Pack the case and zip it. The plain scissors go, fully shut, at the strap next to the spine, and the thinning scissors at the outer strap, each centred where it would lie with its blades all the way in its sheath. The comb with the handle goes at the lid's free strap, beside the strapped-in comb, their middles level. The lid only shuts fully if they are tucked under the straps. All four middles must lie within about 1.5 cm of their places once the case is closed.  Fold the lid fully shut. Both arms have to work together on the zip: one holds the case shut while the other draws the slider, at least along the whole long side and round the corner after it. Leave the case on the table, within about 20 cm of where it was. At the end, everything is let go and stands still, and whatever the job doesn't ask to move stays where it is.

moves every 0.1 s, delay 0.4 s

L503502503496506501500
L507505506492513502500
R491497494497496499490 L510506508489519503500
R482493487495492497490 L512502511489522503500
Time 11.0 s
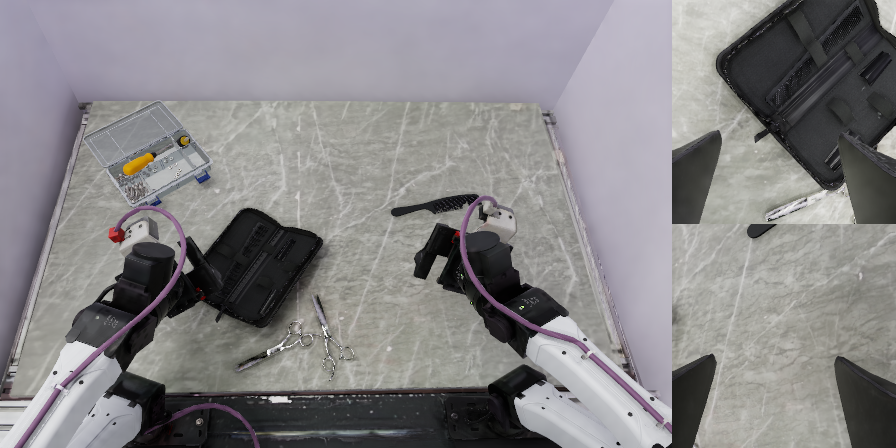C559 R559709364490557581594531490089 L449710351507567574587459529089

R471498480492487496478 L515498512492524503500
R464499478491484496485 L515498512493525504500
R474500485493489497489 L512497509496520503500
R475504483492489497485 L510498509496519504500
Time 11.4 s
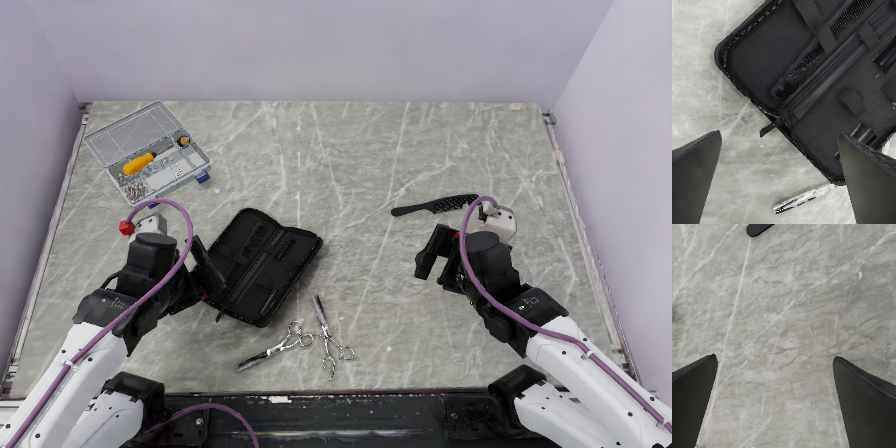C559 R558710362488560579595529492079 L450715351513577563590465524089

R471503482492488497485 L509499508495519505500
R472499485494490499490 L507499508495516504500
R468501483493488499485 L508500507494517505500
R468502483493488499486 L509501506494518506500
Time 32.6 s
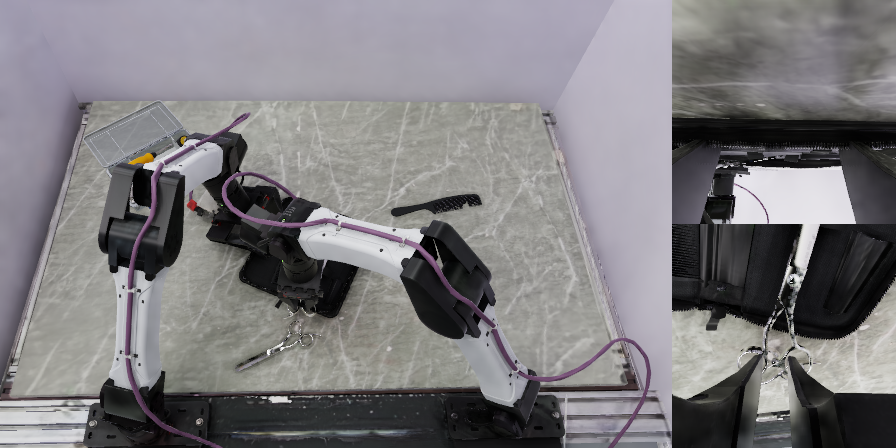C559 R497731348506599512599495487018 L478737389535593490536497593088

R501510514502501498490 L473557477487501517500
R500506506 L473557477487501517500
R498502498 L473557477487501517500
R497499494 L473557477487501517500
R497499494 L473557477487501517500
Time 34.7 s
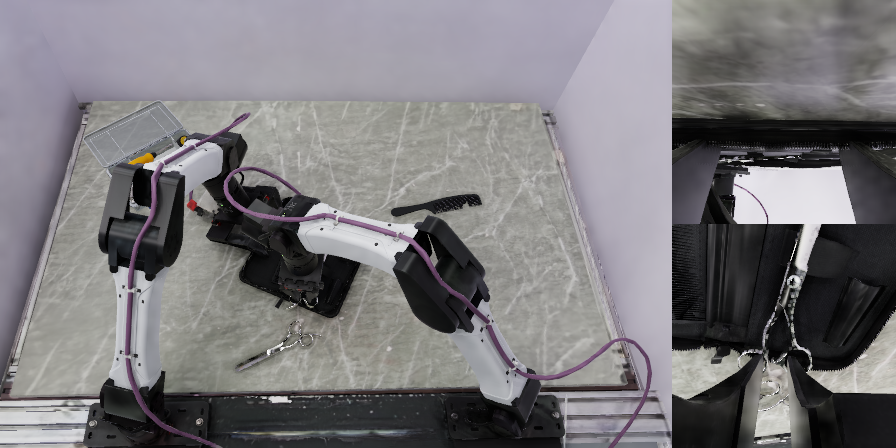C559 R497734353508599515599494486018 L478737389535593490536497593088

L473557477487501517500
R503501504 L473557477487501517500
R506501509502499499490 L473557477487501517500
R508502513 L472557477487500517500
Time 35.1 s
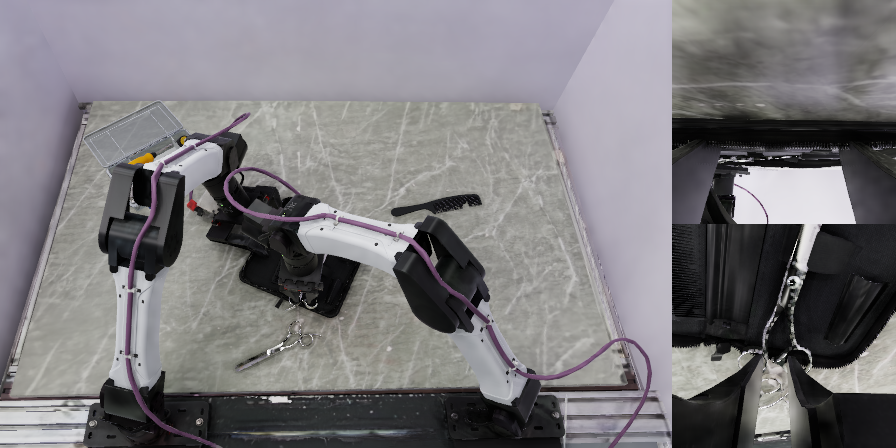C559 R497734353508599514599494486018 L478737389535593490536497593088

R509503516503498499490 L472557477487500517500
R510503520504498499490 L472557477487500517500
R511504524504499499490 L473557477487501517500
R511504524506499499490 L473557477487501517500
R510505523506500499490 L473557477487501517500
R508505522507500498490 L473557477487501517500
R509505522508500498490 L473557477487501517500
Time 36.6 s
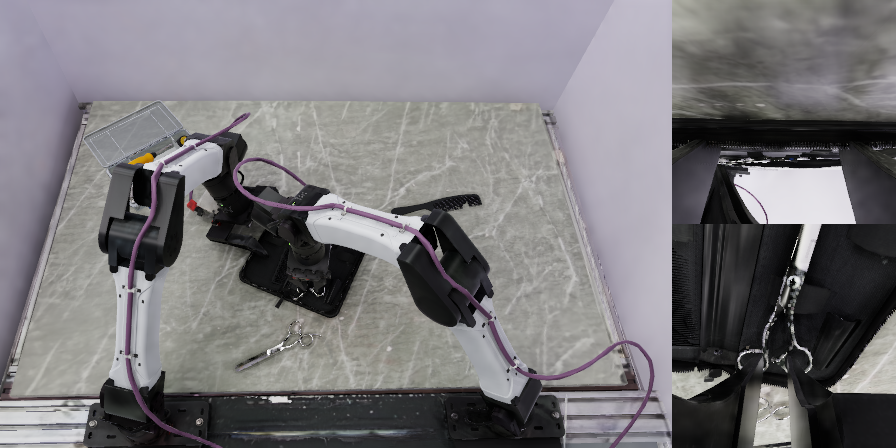C559 R501735360508598517599494488018 L478737389535593490536497593088

R506505514505501498490 L473557477487501517500
R504504510504500499490 L472557477487500517500
R502502505 L472557477487500517500
L472557477487500517500
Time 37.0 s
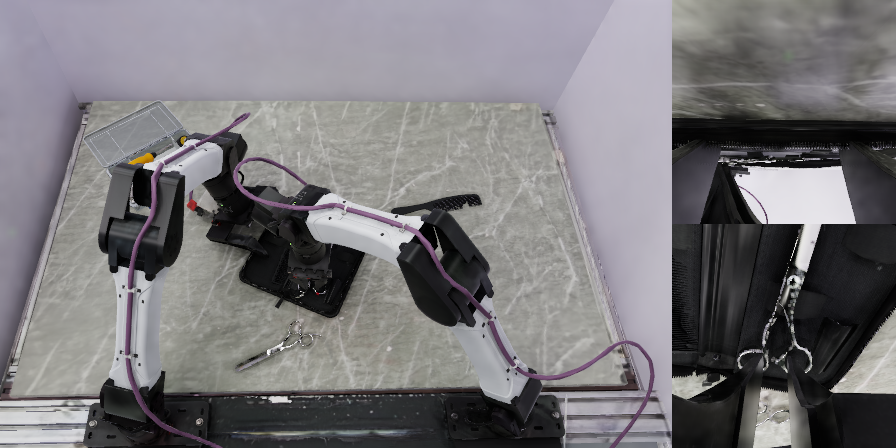C559 R501735361509598518599493488018 L478737389535593490536497593088

R499500498 L473557477487501517500
R499499497 L473557477487501517500
R499499497 L473557477487501517500
R499499497 L473557477487501517500
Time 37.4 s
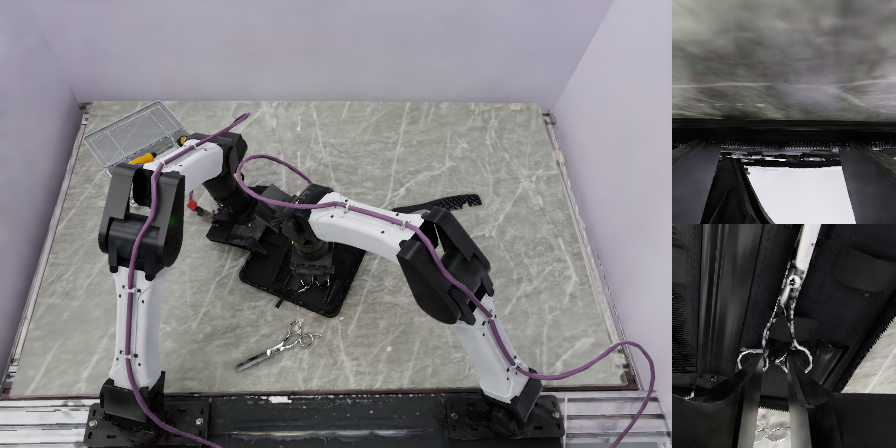C559 R503736364510597523599493487018 L478737389535593490536497593088

R499499497 L473557477487501517500
R499499497 L473557477487501517500
R499499498 L472557477487501517500
R499499498 L472557477487500517500
L473557477487500517500
L473557477487501517500
R499499499499500500514 L473557477487501517500
R499499499499500500510 L472557477487500517500
R499499499499500500509 L473557477487501517500
L473557477487501517500
L473557477487501517500
L472557477487500517500
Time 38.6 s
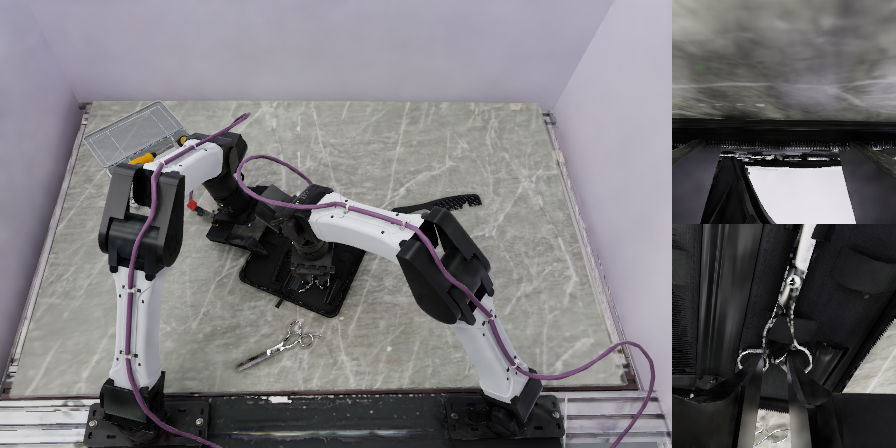C559 R503736364510597523599493487028 L478737389535593490536497593088

R497487502502500503500 L472557477487501517500
R494475504504500506500 L473557477487501517500
R492464505506500509500 L473557477487501517500
R490453507508500511500 L473557477487501517500
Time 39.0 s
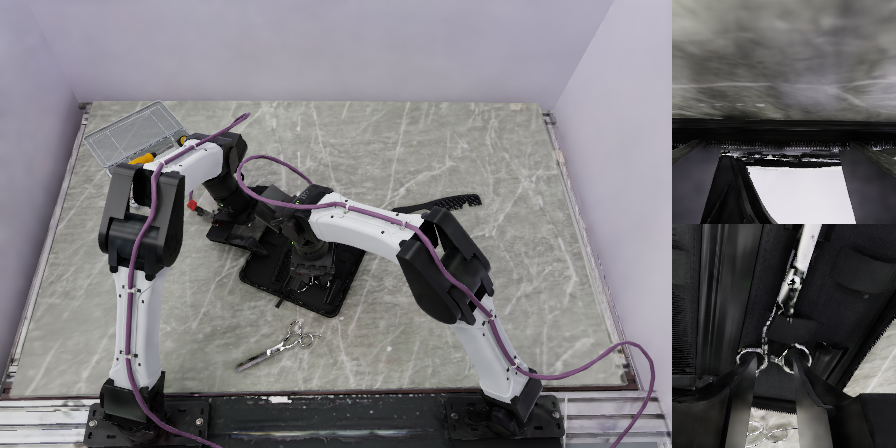C559 R503736364510597523599492487028 L478737389535593490536497593088

R490450499506506511500 L472557477487500517500
R492454490503511509500 L473557477487501517500
R493470479499518506500 L473557477487501517500
R493483471496523505500 L473557477487501517500
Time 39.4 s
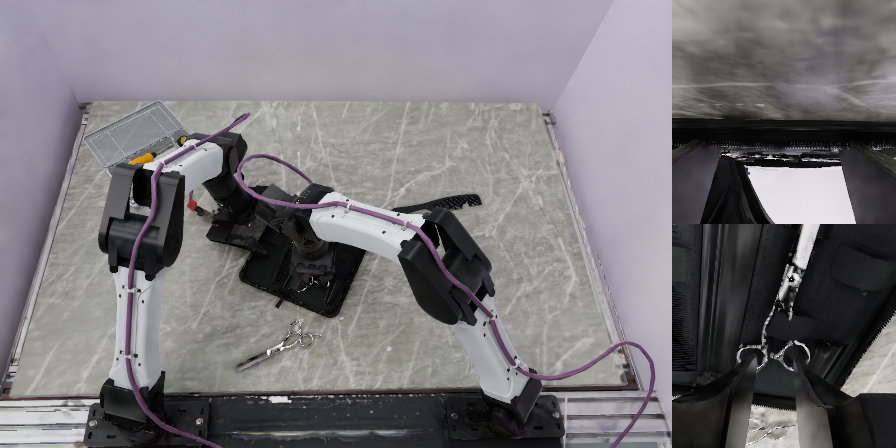C559 R503734364509597524599494487028 L478737389535593490536497593088

R492490465495526505500 L472557477487500517500
R493492465494529506500 L472557477487500517500
R496494464494530507500 L473557477487501517500
R498496464494531506500 L473557477487501517500
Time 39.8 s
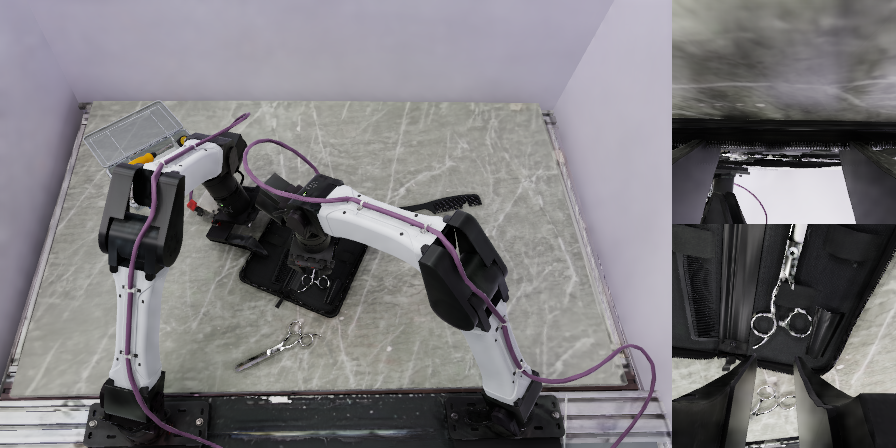C559 R501726362506597525598500479028 L478737389535593490536497593088

R497496463494531507500 L473557477487501517500
R495496463495531508500 L472557477487501517500
R496495474496524507500 L473557477487501517500
R494499481497521507500 L473557477487501517500
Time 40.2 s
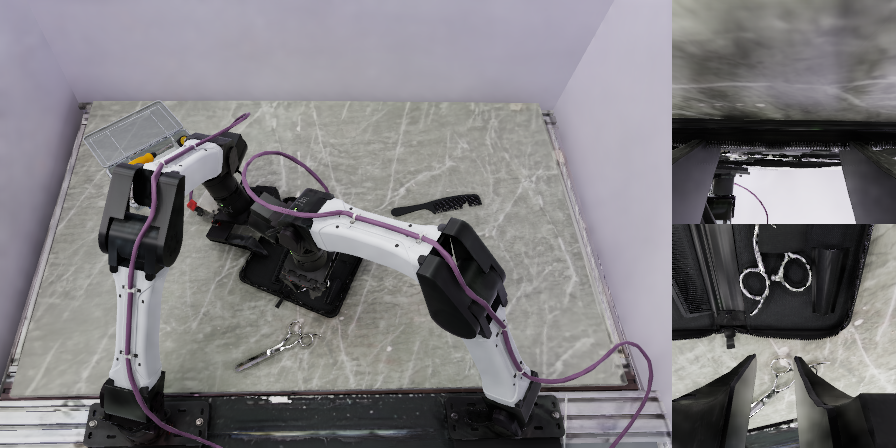C559 R499727350509598517589500454028 L478737389535593490536497593088

R492502487499518507500 L473557477487501517500
R494507487499516506500 L473557477487501517500
R495507490499512505500 L472557477487500517500
R493504494500508506500 L472557477487500517500
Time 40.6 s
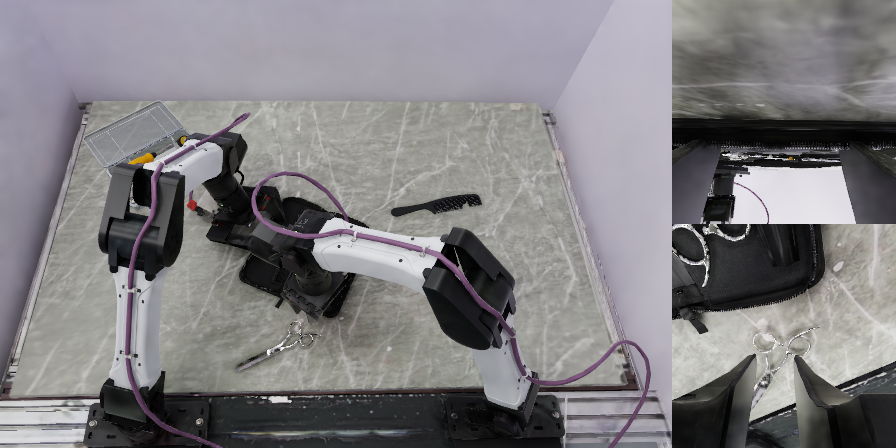C559 R499728341510599510578499438028 L478737389535593490536497593088

R494502498501506506500 L472557477487501517500
R496503498501504505500 L473557477487501517500
R496502498501503504500 L473557477487501517500
R496502498501502504500 L473557477487501517500
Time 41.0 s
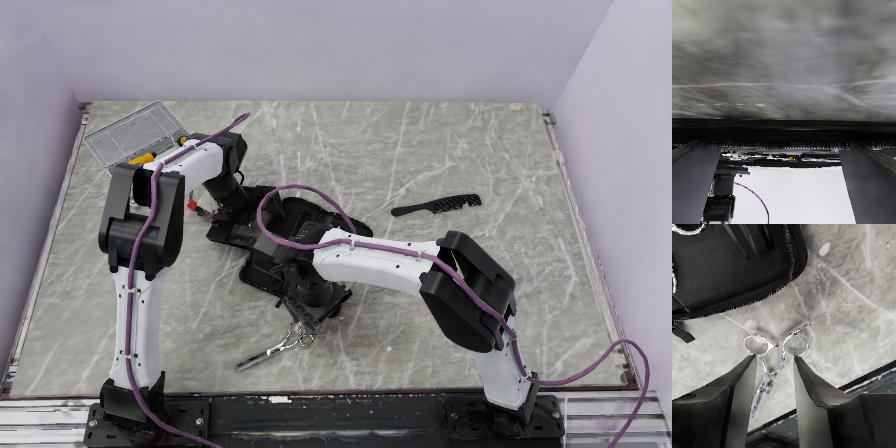C559 R498732337509599507569499428028 L478737389535593490536497593088

R496502498501502503500 L473557477487501517500
R498502497501502503500 L473557477487501517500
R498500497501502502500 L473557477487501517500
R499499497 L473557477487501517500
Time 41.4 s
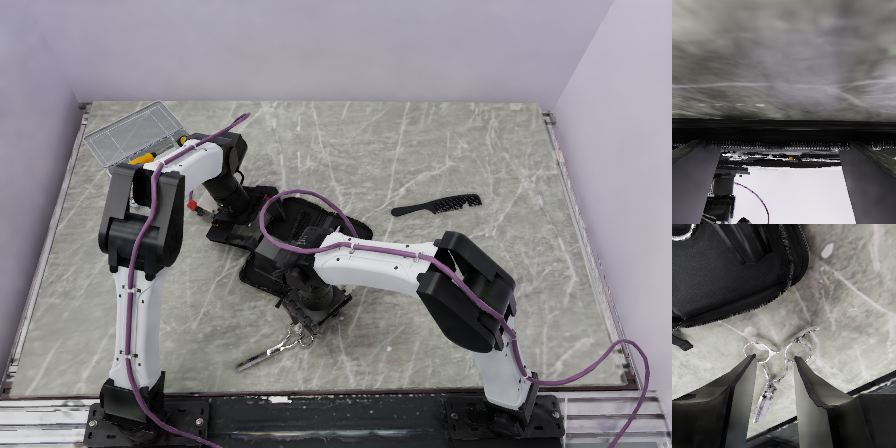C559 R497734337507600507568500427028 L478737389535593490536497593088

R499498498 L472557477487500517500
R499498498 L472557477487500517500
R499497498 L472557477487501517500
R499497498 L473557477487501517500
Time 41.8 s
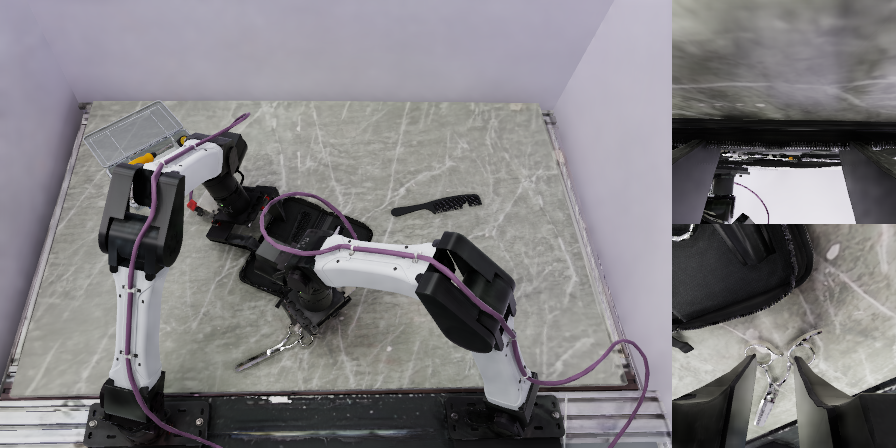C559 R497736337506600507568501427028 L478737389535593490536497593088

R499496499 L473557477487501517500
R499496500 L473557477487501517500
R500496501 L473557477487501517500
R500497501 L473557477487501517500
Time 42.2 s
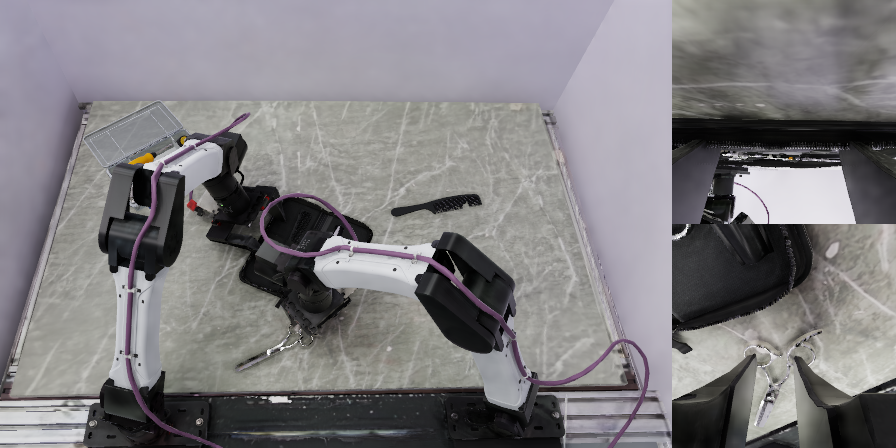C559 R497736336506600507567501426027 L478737389535593490536497593088

L473557477487501517500
L472557477487500517500
L472557477487500517500
L472557477487501517500
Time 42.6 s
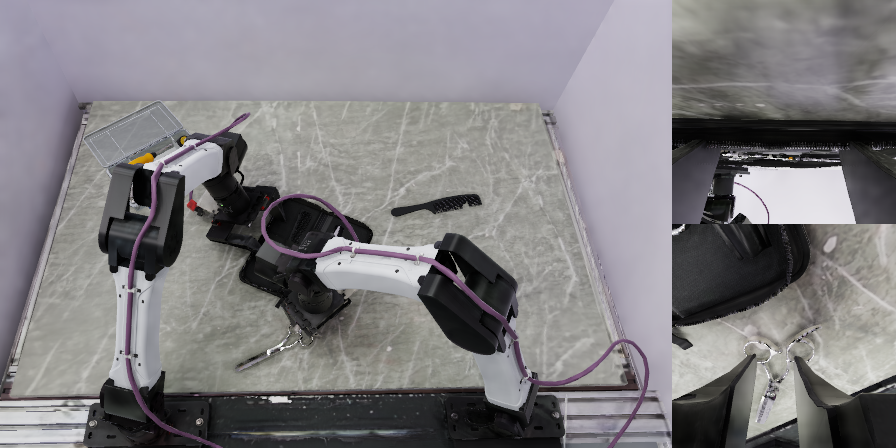C559 R496735336505600508567503425027 L478737389535593490536497593088

R498499500500498500500 L473557477487501517500
R496498500500496500500 L473557477487501517500
R496498500500496500500 L473557477487501517500
R496498500500497500500 L473557477487501517500
R496498500500497500500 L473557477487501517500
R496498500 L473557477487501517500
R496498500 L472557477487500517500
R496498500 L472557477487500517500
R496499500 L472557477487500517500
L473557477487501517500
R501502499 L473557477487501517500
R502504499 L473557477487501517500
R502504499 L473557477487501517500
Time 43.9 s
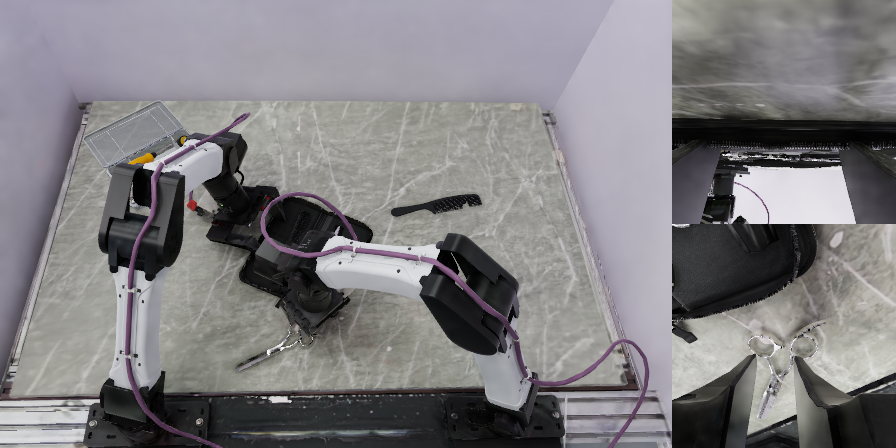C559 R495734337503600509568504427027 L478737389535593490536497593088

R502504500 L473557477487501517500
R501504500 L473557477487501517500
R501503500 L472557477487500517500
L472557477487500517500
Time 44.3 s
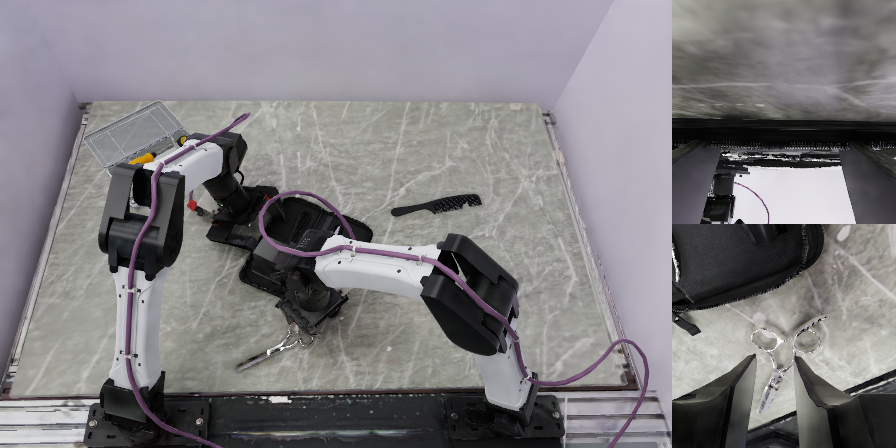C559 R495733336504600509569504428027 L478737389535593490536497593088

L472557477487501517500
L473557477487501517500
L473557477487501517500
R501506499499501499500 L473557477487501517500
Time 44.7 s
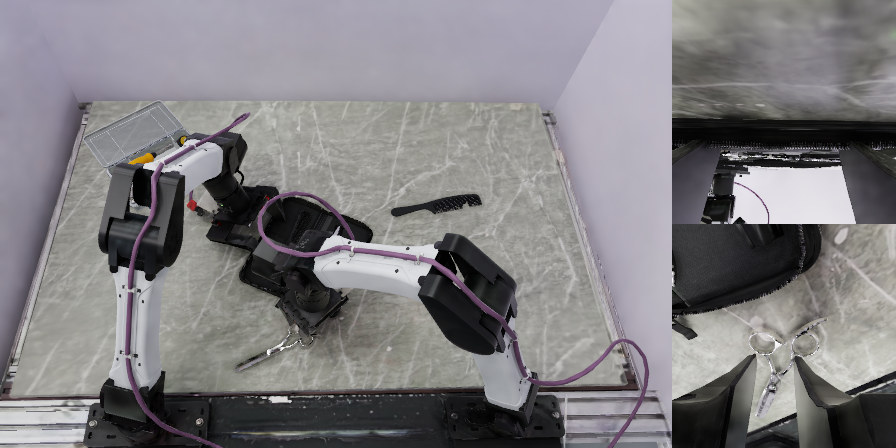C559 R495734336505600508569503428027 L478737389535593490536497593088

R502511497498501497500 L473557477487501517500
R503513497498501497500 L473557477487501517500
R503513497498501497500 L473557477487501517500
R502510497498500498500 L472557477487500517500
R502509497499500498500 L472557477487500517500
R502509498 L473557477487501517500
R502509498499501498500 L473557477487501517500
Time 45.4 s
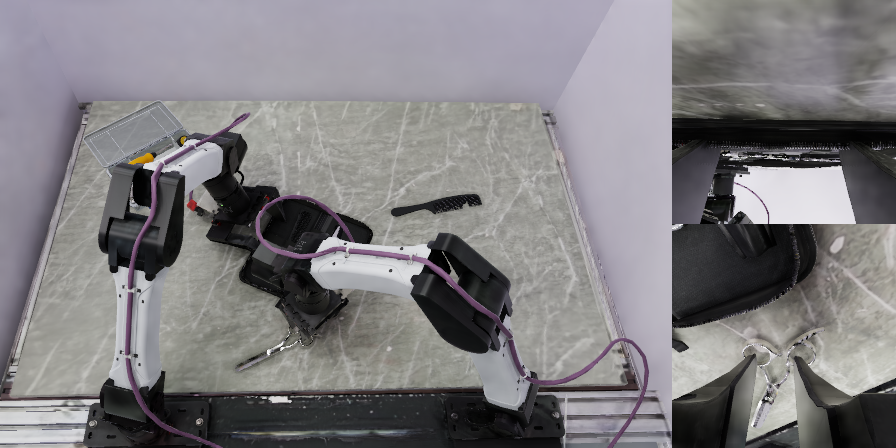C559 R496737336508599506569499428027 L478737389535593490536496593088

R503512497498501497500 L473557477487501517500
R503512497498501497500 L472557477487500517500
R504513497498500497500 L473557477487501517500
R504514497498500497500 L473557477487501517500
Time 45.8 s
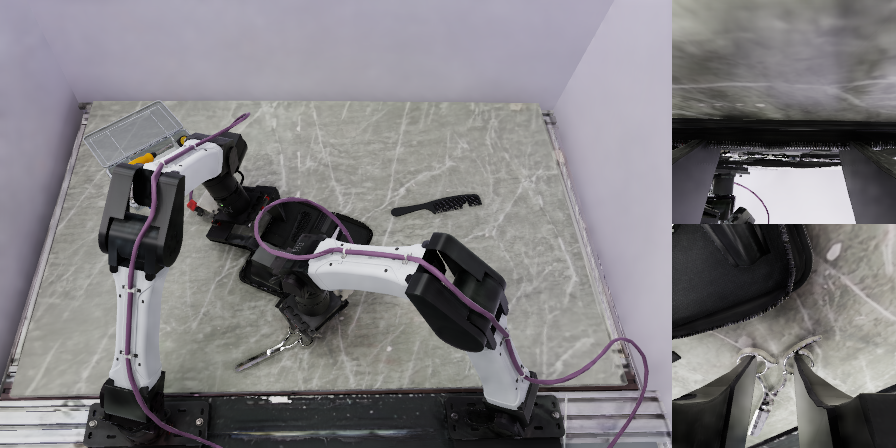C559 R497738336509599506569498428027 L478737389535593490536496593088

R504514497498501497500 L473557477487501517500
R504514497498501497500 L472557477487500517500
R504514497498501497500 L472557477487500517500
R504514497499501497500 L473557477487501517500
R504514497499501497500 L473557477487501517500
R504514497499500497495 L473557477487501517500
R504514497499500497495 L473557477487501517500
R504514497498500497500 L473557477487501517500
R506513496498501497500 L473557477487501517500
R506514496498501496500 L472557477487500517500
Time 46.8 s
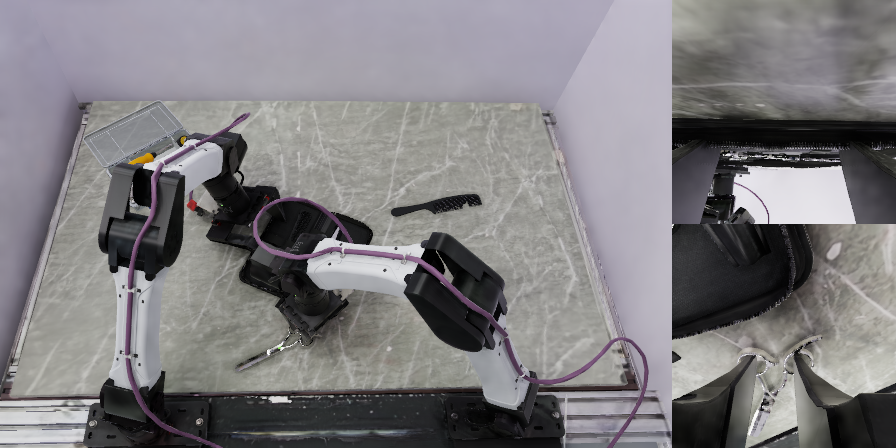C559 R497738336509599505569498428027 L478737389535593490536496593088

R506514496498501496500 L472557477487500517500
R506514496498501496477 L472557477487501517500
R506513496498500497477 L473557477487501517500
R507514496498500496481 L473557477487501517500
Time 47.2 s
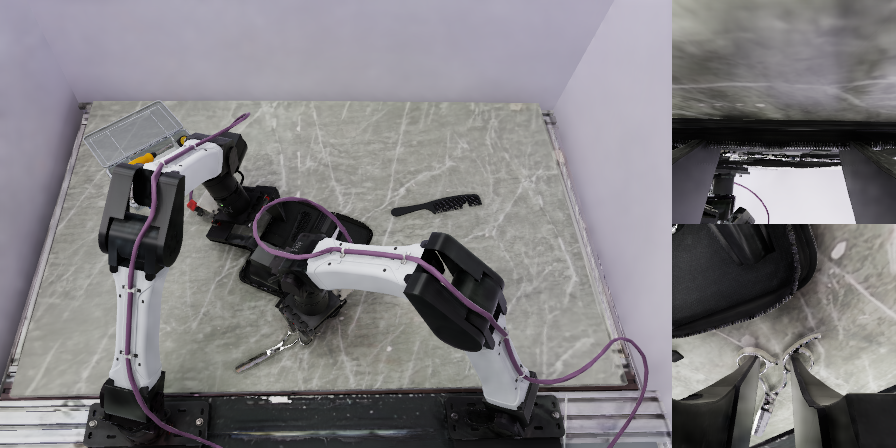C559 R496739336509599506569498428023 L478737389535593490536496593088

R507513496498500496481 L473557477487501517500
R507513496498501496481 L473557477487501517500
R507513496498501496490 L473557477487501517500
R507513496498501496490 L472557477487501517500
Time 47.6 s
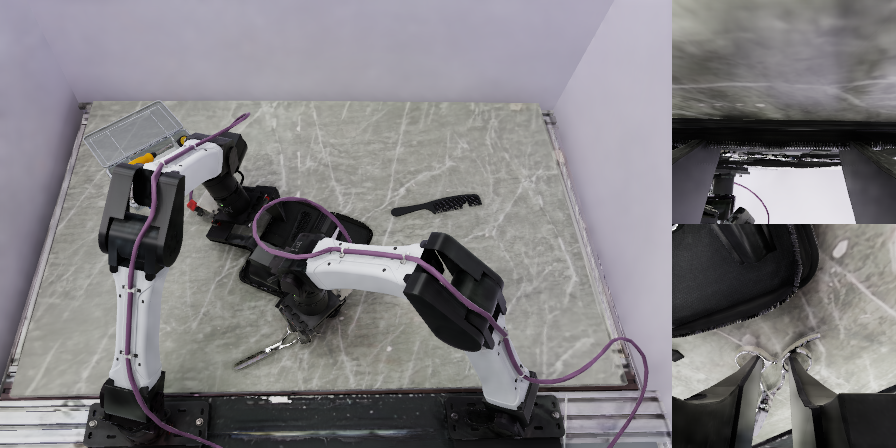C559 R496739336509599506569498428020 L478737389535593490536496593088

R507513496498500496490 L472557477487500517500
R507513496498500496490 L472557477487500517500
R507513496498500496490 L473557477487501517500
R507513496498500496490 L473557477487501517500
R507513496498501496490 L473557477487501517500
R507513496498501496490 L473557477487501517500
R501493499501501502490 L473557477487501517500
R495473502504500508490 L473557477487501517500
R502461517506497506490 L472557477487500517500
R509450532507494505490 L472557477487501517500
R514452544508492503490 L473557477487501517500
R518459555509491502490 L473557477487501517500
R523470555510490500490 L473557477487501517500
R519477539508491499490 L472557477487501517500
R517479538509489499490 L473557477487501517500
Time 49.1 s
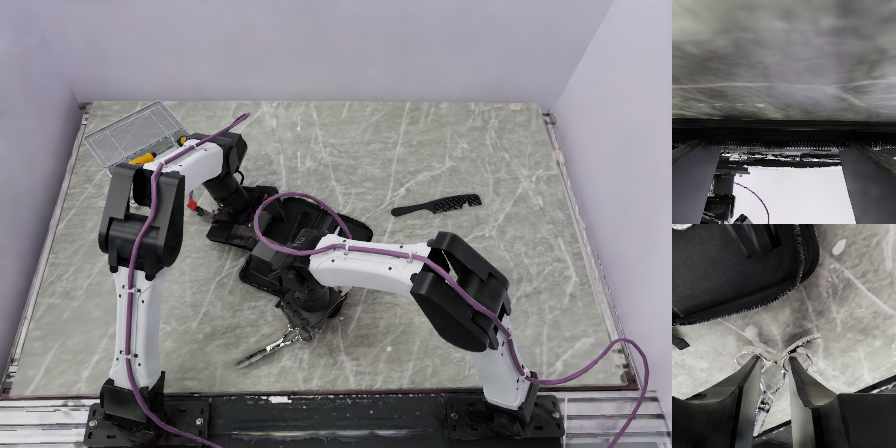C559 R497734338507600506571499430020 L478737389535593490536496593088

R516480541509489499490 L473557477487501517500
R518481549510488499490 L473557477487501517500
R517484543509491499490 L472557477487501517500
R518488544509490498490 L472557477487500517500
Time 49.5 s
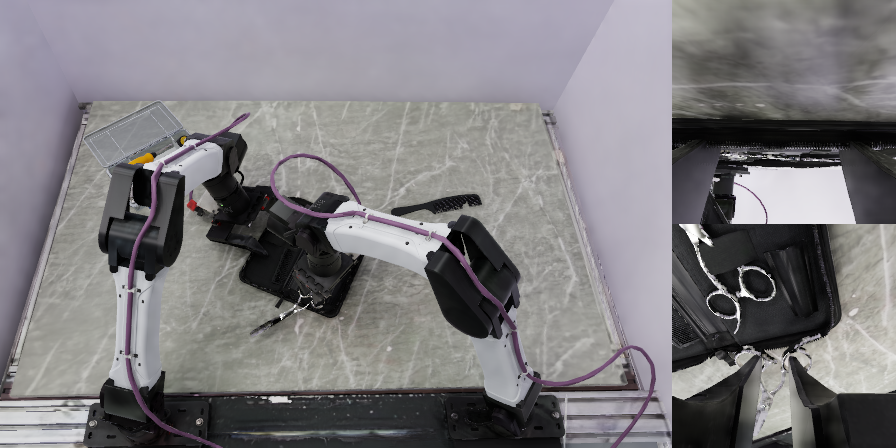C559 R502729352507599512576502435020 L478737389535593490536496593088

R518490543509489497490 L472557477487501517500
R518489550510488498490 L473557477487501517500
R515488545509491499490 L473557477487501517500
R515487547510490499490 L473557477487501517500
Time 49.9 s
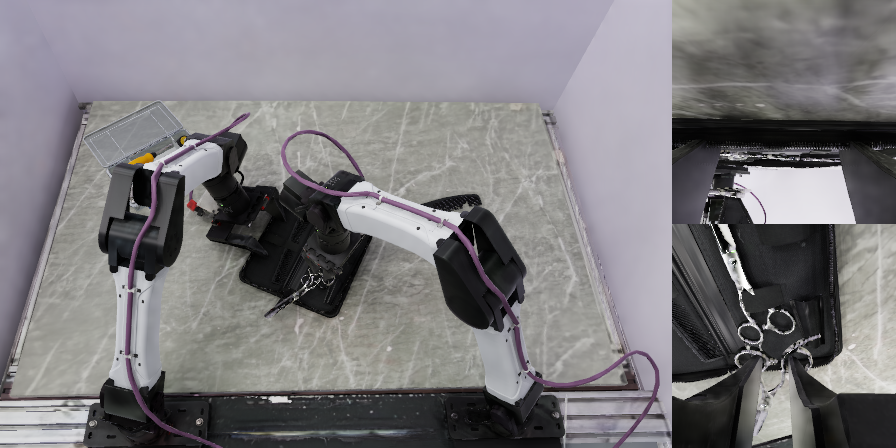C559 R507726362506598516581504442020 L478737389535593490536496593088

R514487549511488499490 L473557477487501517500
R516487554512487499490 L473557477487501517500
R514488546511490500490 L473557477487501517500
R516487549511489500490 L472557477487501517500
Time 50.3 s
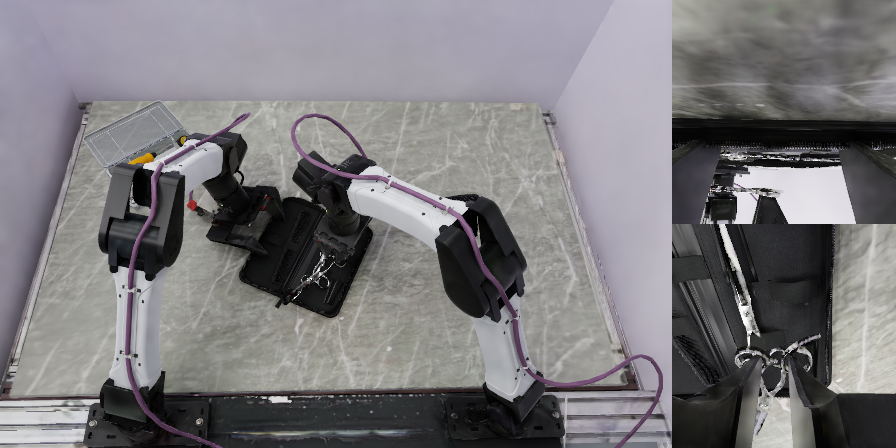C559 R513726374507598520587504450020 L478737389535593490536496593088

R515486550512488500490 L472557477487500517500
R516484556513486500490 L472557477487500517500
R513485548512489500490 L473557477487501517500
R514485549512489500490 L473557477487501517500
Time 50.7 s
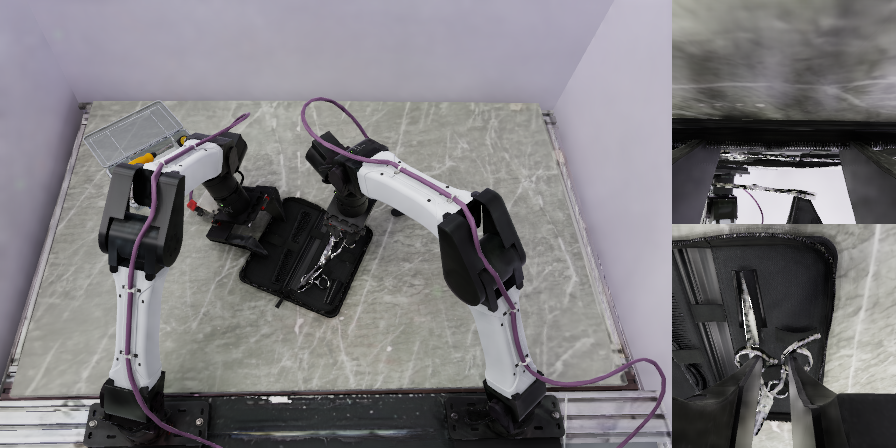C559 R517726383507597524591504459020 L478737389535593490536496593088

R514484550512487500490 L473557477487501517500
R515484556513485501490 L473557477487501517500
R514484548512488502490 L473557477487501517500
R513487546511488502490 L473557477487501517500
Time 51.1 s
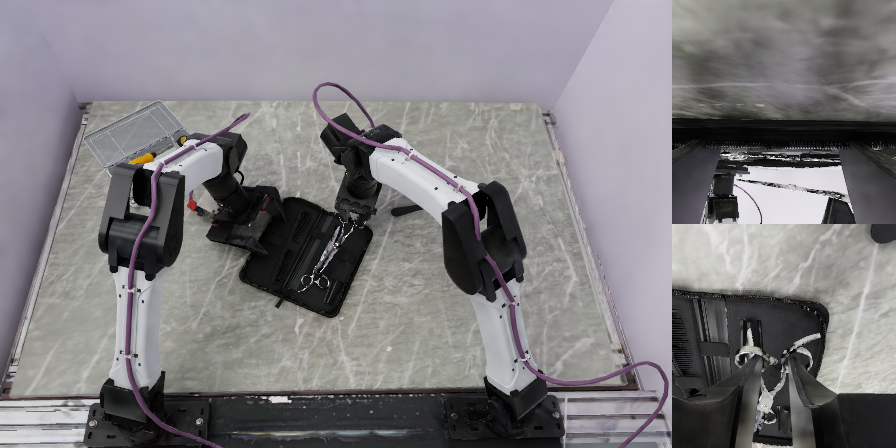C559 R522726394505596529595505469020 L478737389535593490536496593088

R509488541510489502490 L472557477487500517500
R505488541511489503490 L472557477487500517500
R505489538510490503490 L472557477487501517500
R505487531509493503490 L473557477487501517500
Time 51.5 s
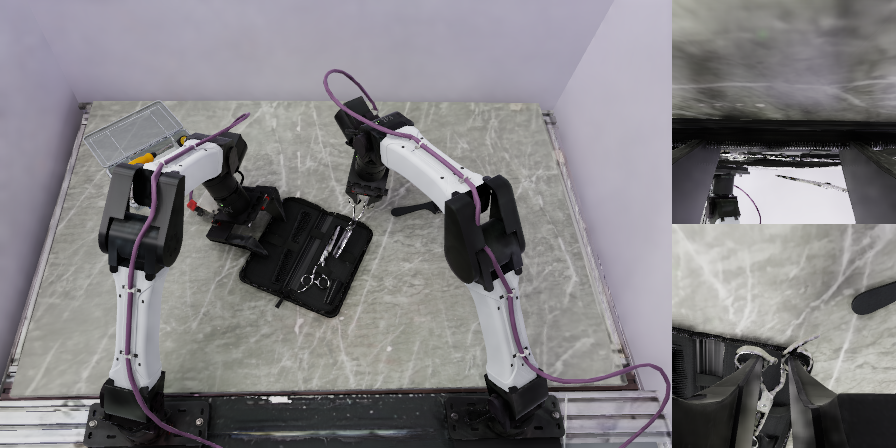C559 R527726406503594534598505480020 L478737389535593490536496593088

R502489526508495503490 L473557477487501517500
R499491520507497503490 L473557477487501517500
R498493517506498503490 L473557477487501517500
R498492516506499503490 L473557477487501517500
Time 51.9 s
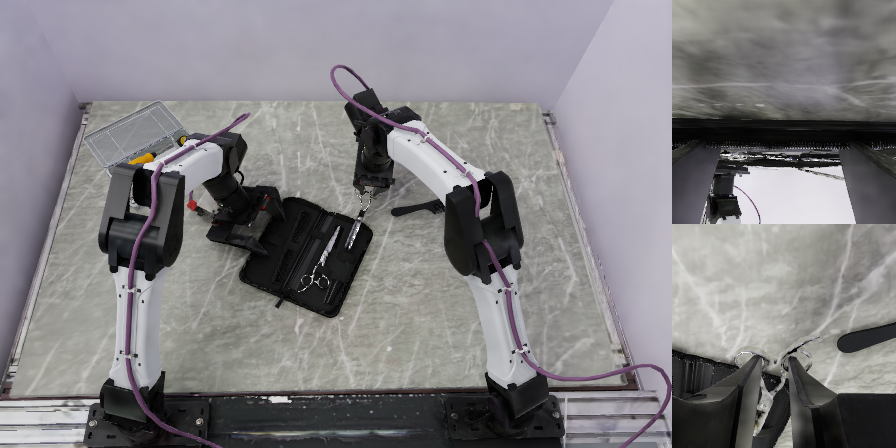C559 R529727413500593536599504489020 L478737389535593490536496593088

R498492516506500503490 L473557477487501517500
R498491517507500504490 L472557477487501517500
R498492516506501504490 L472557477487501517500
R498494516506501503490 L472557477487500517500
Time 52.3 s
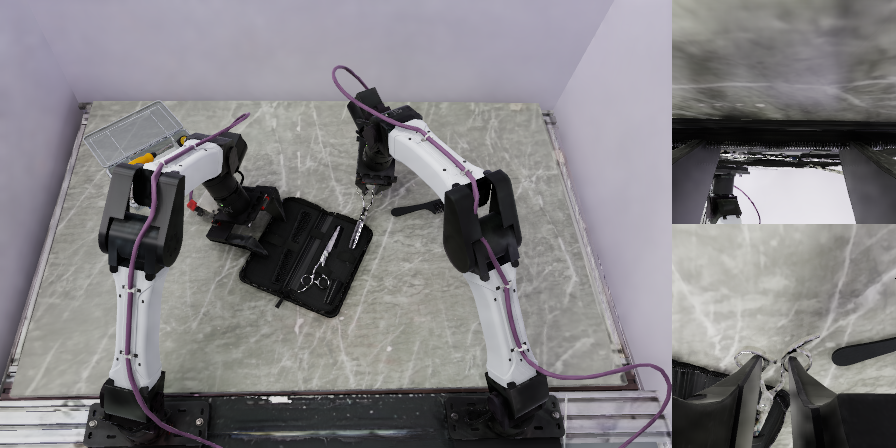C559 R530730414499594535600503493020 L478737389535593490536496593088

R499494515506501503490 L473557477487501517500
R499492515506501503490 L473557477487501517500
R499489515506501503490 L473557477487501517500
R499489515506501503490 L473557477487501517500
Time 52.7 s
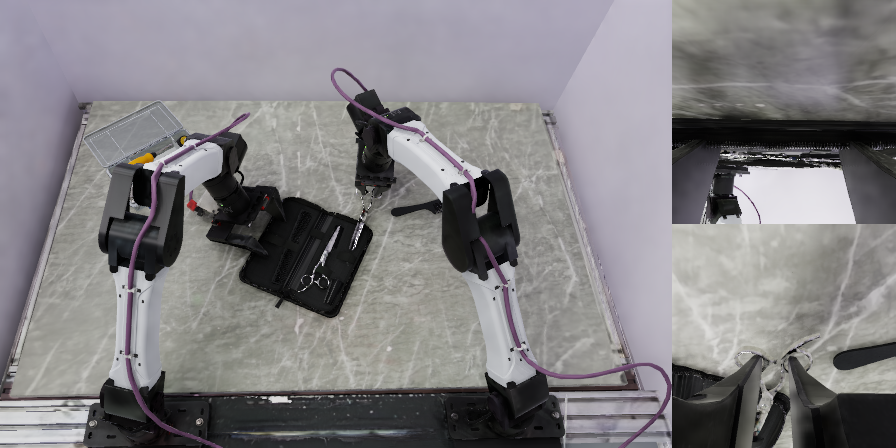C559 R530731414499594535600504493020 L478737389535593490536496593088

R499489515506501503490 L473557477487501517500
R499489515506501503490 L473557477487501517500
R499489515506501503490 L472557477487500517500
R500490513505501503490 L472557477487500517500
R500493508504500502490 L472557477487501517500
R500495503 L473557477487501517500
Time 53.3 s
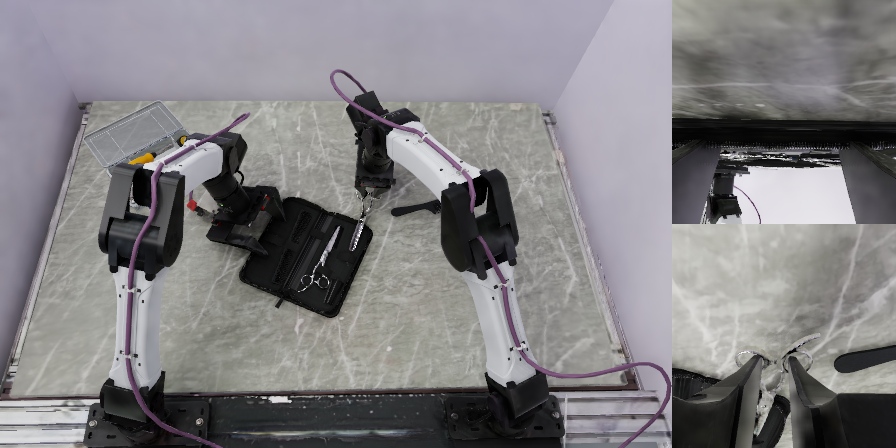C559 R530731415499594535600504493020 L478737389535593490536496593088

R499497500 L473557477487501517500
R499497498 L473557477487501517500
R499498497 L473557477487501517500
R500498497 L473557477487501517500
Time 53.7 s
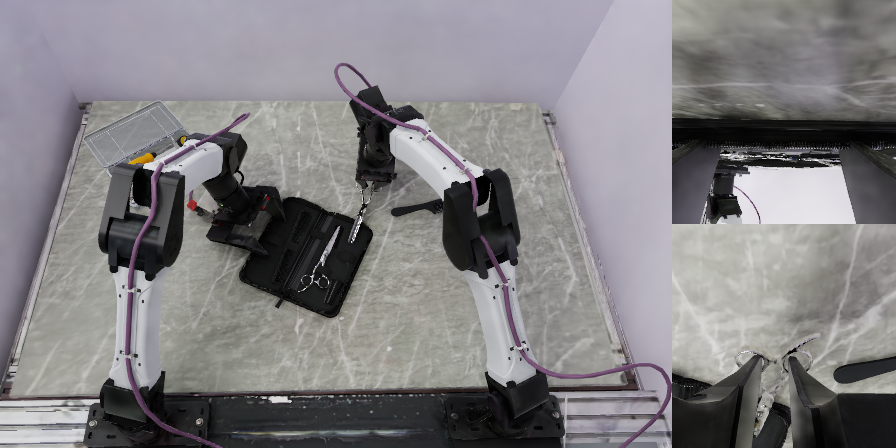C559 R530730418497592539600506492020 L478737389535593490536496593088

R500498497 L472557477487501517500
R500498497 L472557477487501517500
R500498497 L472557477487501517500
R500498497 L473557477487501517500
R500498497 L473557477487501517500
R500498497 L473557477487501517500
R499497498 L473557477487501517500
R499496499 L473557477487501517500
R499496500 L472557477487501517500
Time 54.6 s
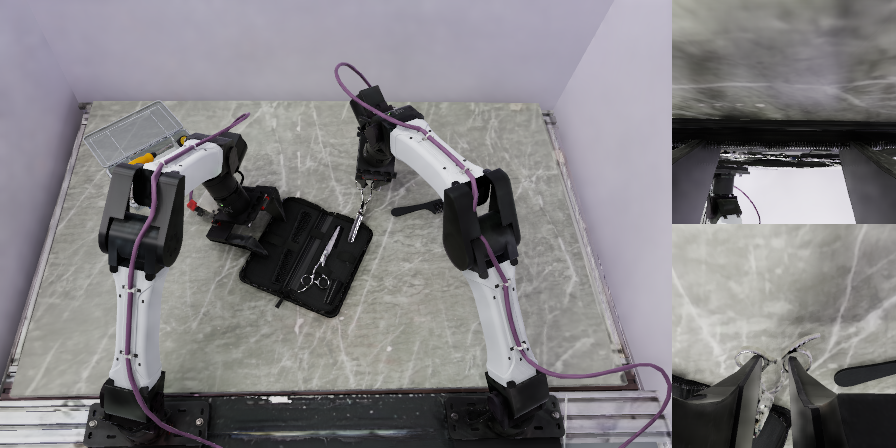C559 R530730419497592539600506493020 L478737389535593490536496593088

R500496501 L472557477487501517500
R500496501 L472557477487501517500
R500498500 L473557477487501517500
L473557477487501517500
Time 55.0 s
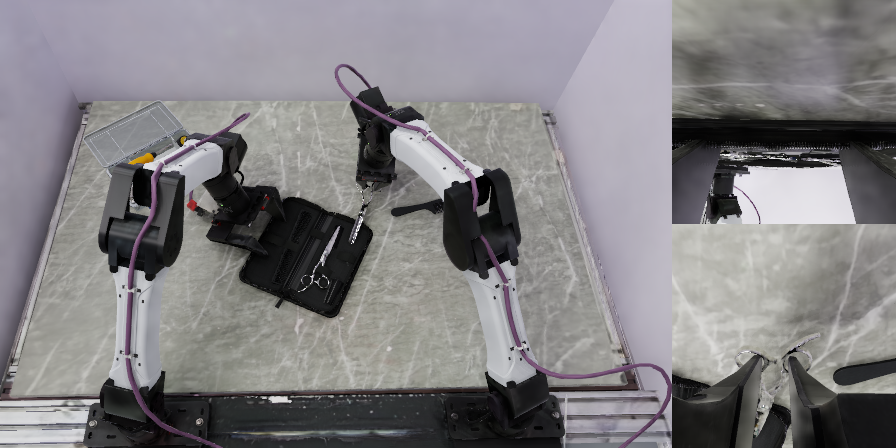C559 R530730418497592539600506493020 L478737389535593490536496593088

L473557477487501517500
L473557477487501517500
L473557477487501517500
R498497495502501500490 L473557477487501517500
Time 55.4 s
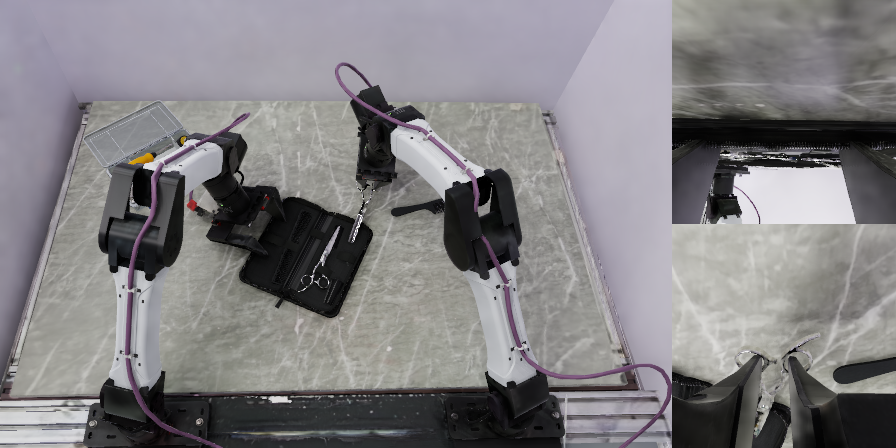C559 R530729418497592539600507493020 L478737389535593490536496593088

R496494490505502499490 L472557477487500517500
R495494486507503499490 L472557477487500517500
R491493489510503499490 L472557477487501517500
R488496492511504500490 L473557477487501517500
R490500494510505500490 L473557477487501517500
R493506493506505500490 L473557477487501517500
R494508493504505500490 L473557477487501517500
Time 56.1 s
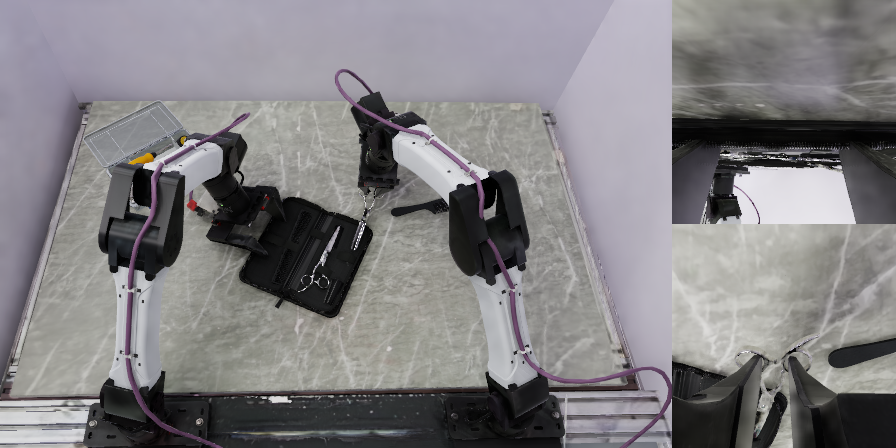C559 R531729413498592540600505494020 L478737389535593490536496593088

R495509492503504500490 L473557477487501517500
R495510489502504500490 L473557477487501517500
R496510491501503499490 L472557477487501517500
R495509492501503499490 L472557477487500517500
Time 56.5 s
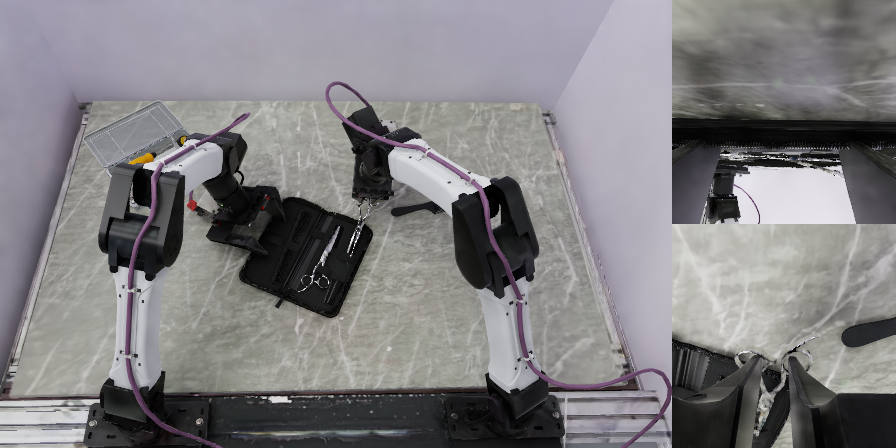C559 R528728408498589545600505494020 L478737389535593490536496593088

R496508494501503500490 L472557477487501517500
R497508493501504500490 L473557477487501517500
R498507495501503500490 L473557477487501517500
R497508494 L473557477487501517500
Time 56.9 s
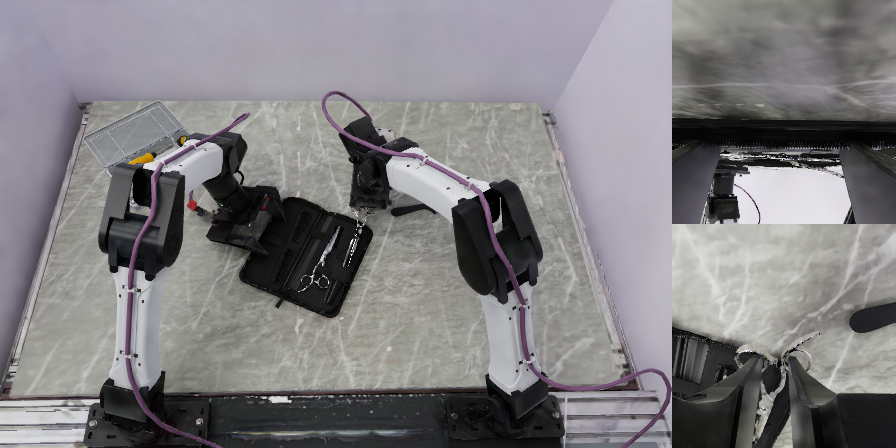C559 R527730403499589545600505493020 L478737389535593490536496593088

R496510492 L473557477487501517500
R495512489 L473557477487501517500
R494513487 L473557477487501517500
R494513488497501499490 L472557477487500517500
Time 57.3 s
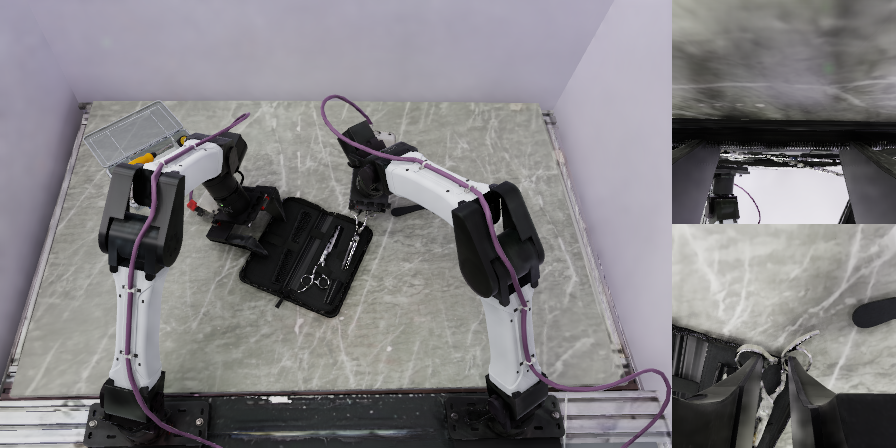C559 R527730403499589546600505492019 L478737389535593490536496593088

R495511490497501500490 L472557477487500517500
R496509493 L472557477487501517500
R496509493 L473557477487501517500
R496509493 L473557477487501517500
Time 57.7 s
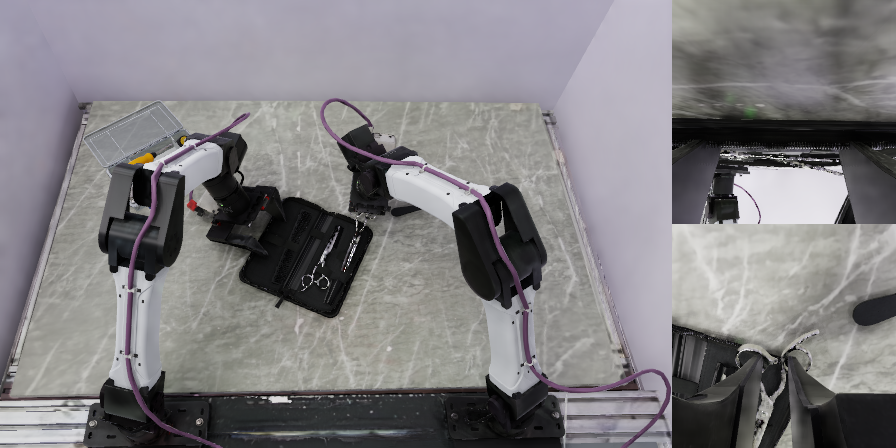C559 R527731402499588548599505491019 L478737389535593490536496593088

R496509493 L473557477487501517500
R496509494 L473557477487501517500
R498508495 L473557477487501517500
R499506497 L472557477487501517500
